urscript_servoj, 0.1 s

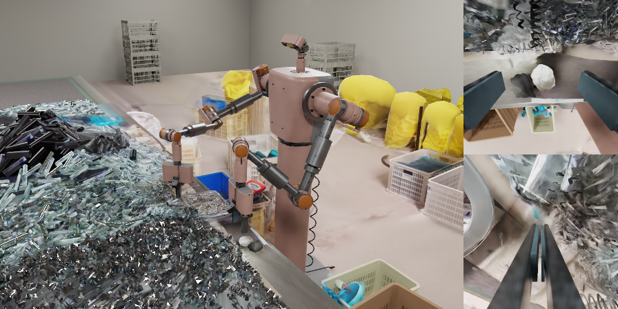R joints 162 -102 -136 -29 40 94 -24, 572 -83 -10, 1 0 -100, 82 -57 0, 2. L joints -114 -85 102 -110 -12 131 -20, 455 416 75, 1 0 -100, 4 -100 0, 78. Camera 952 1672 844, -33 -88 -34, -94 35 0
servoj([2.8230, -1.7733, -2.3766, -0.5005, 0.6984, 1.6337, -0.4168]) # right
rq_move(249) # right
servoj([-1.9901, -1.4838, 1.7798, -1.9141, -0.2167, 2.2896, -0.3429]) # left
rq_move(0) # left

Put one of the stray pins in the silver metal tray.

servoj([2.8228, -1.7510, -2.3487, -0.6162, 0.7014, 1.7206, -0.3198]) # right
rq_move(255) # right
